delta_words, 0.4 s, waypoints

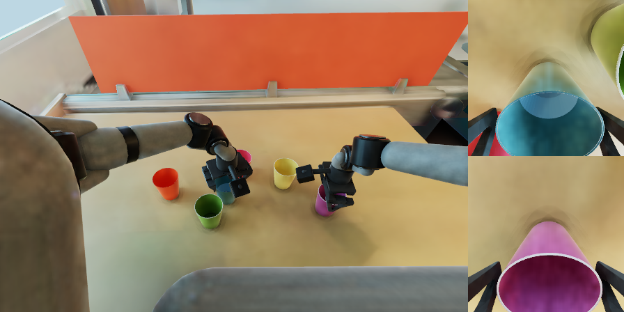R 276 561 386, 1 100 0, 8 0 100, 84. L -18 559 427, 0 100 1, -93 0 -38, 84. Base. Camera 634, 0 72 70, 100 0 0

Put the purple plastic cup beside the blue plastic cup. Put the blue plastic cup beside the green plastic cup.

R right 1 up 8 away 1 tipaway 0 close 16 L left 2 up 6 near 1 close 16 B500500500
